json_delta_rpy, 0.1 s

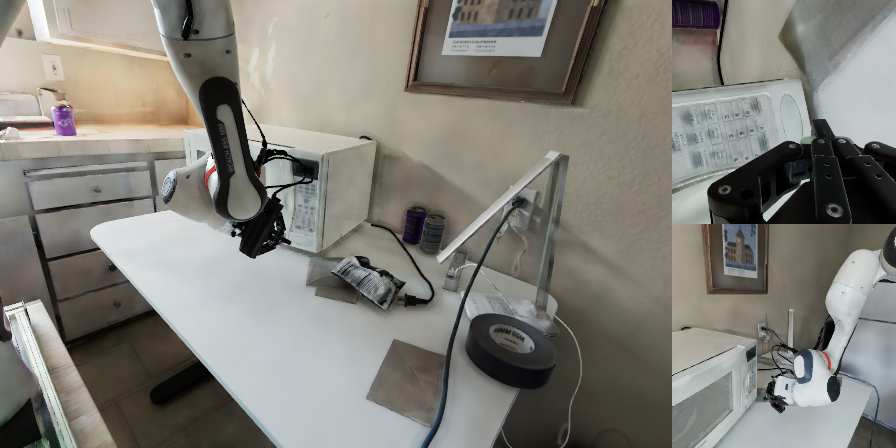R 602 127 74, 83 -4 -55, -55 3 -83, 0. Camera 75 -511 461, 70 61 -37, 68 -73 8

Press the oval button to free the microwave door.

{"arm": {"position": {"x": 7.4, "y": 2.2, "z": -0.8}, "rotation": {"roll": 0.2, "pitch": 0.0, "yaw": 0.1}}}
